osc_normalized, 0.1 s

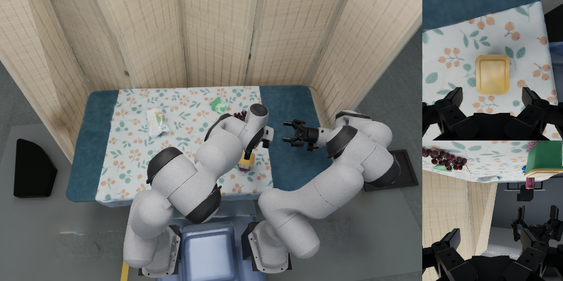R 468 -365 185, 25 96 -7, -97 25 0, 85. L 378 -176 167, -1 0 -100, -97 26 1, 85. Camera -174 29 1264, 49 -2 -87, -3 -100 1

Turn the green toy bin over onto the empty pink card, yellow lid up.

[0.000, 0.000, 0.000, 0.000, 0.000, 0.000, -1.00, -0.001, -0.004, 0.006, 0.000, 0.000, 0.000, -1.00]
